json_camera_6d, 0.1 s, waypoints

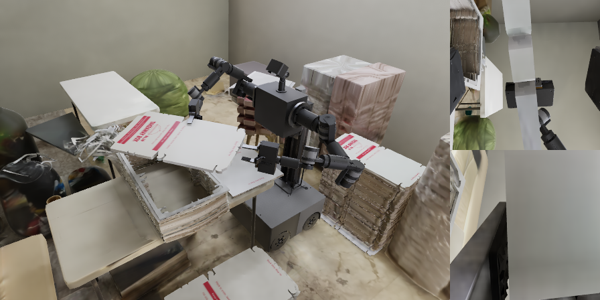R -195 -144 1645, -13 58 -80, -1 -81 -59, 17. L 97 13 1443, -94 -21 28, 2 -83 -56, 64. Camera 1198, 0 -83 -56
{"right": {"position": [-0.195, -0.144, 1.645], "rotation": [0.992, 0.068, -0.109, -0.009, -0.810, -0.587], "gripper": 0.017}, "left": {"position": [0.097, 0.013, 1.443], "rotation": [-0.350, 0.516, -0.782, 0.017, -0.831, -0.556], "gripper": 0.064}}

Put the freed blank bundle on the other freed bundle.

{"right": {"position": [-0.195, -0.144, 1.645], "rotation": [0.992, 0.067, -0.107, -0.007, -0.816, -0.578], "gripper": 0.000}, "left": {"position": [0.097, 0.015, 1.446], "rotation": [-0.366, 0.525, -0.769, 0.001, -0.826, -0.564], "gripper": 0.064}}
